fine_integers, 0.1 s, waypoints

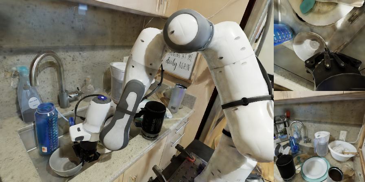R 474 285 75, 12 18 -98, -86 -46 -19, 5. Camera 30 502 687, 59 -69 -42, -71 -69 13
47396,28527,7513,-25145,14848,-160,510

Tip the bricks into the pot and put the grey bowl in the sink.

48327,29420,6724,-24639,14888,-360,20
